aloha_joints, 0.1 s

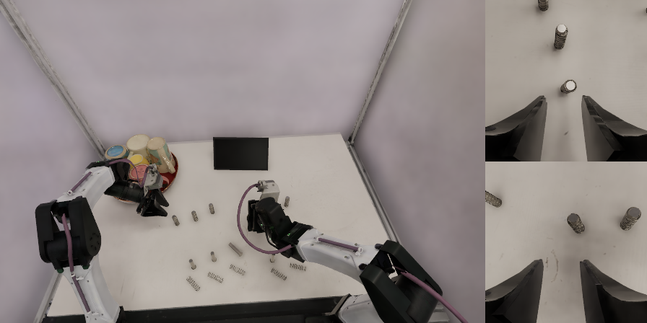R joints 39 82 40 8 17 26, 321 -87 94, 80 28 -53, 19 -96 -22, 39. L joints 5 118 92 -71 56 91, 371 218 99, -3 -84 -54, -99 -3 11, 36. Camera -105 -46 859, 66 -1 -75, -5 -100 -3
[0.091, 2.053, 1.612, -1.236, 0.973, 1.593, 0.42, 0.687, 1.425, 0.692, 0.139, 0.295, 0.449, 0.45]

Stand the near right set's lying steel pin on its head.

[0.027, 1.797, 1.427, -1.063, 0.969, 1.335, 0.42, 0.677, 1.361, 0.655, -0.042, 0.489, 0.617, 0.43]
